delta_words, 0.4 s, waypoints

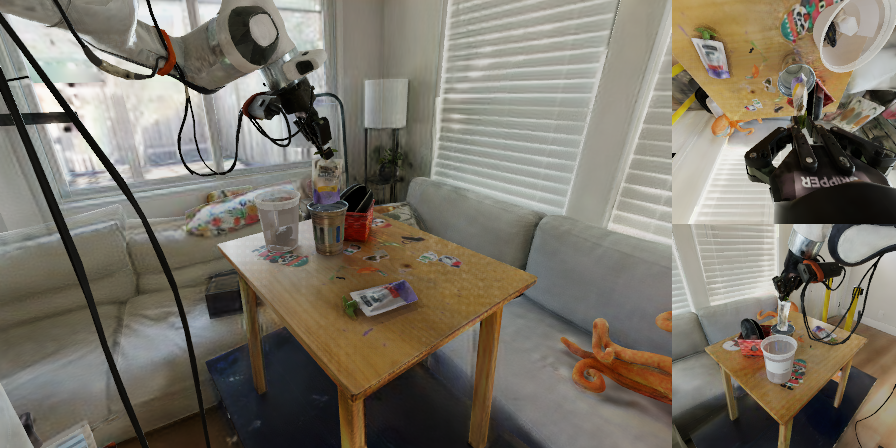R -27 133 767, 40 89 22, -48 0 88, 19. Camera 385, -1 38 93, 100 3 0

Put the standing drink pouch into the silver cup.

R down 65 near 5 tipright 1 close 19
